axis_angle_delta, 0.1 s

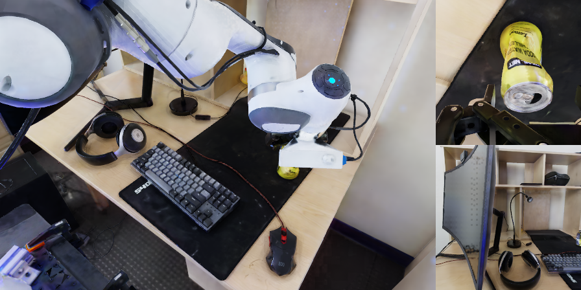R 701 -294 117, 41 25 -88, -51 86 0, 88. Camera 113 -472 638, 61 45 -66, 58 -81 -2

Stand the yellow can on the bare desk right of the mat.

position: 0.9 -0.1 -1.3; rotation: -0.13 0.59 0.79 1.5; gripper: 8.8
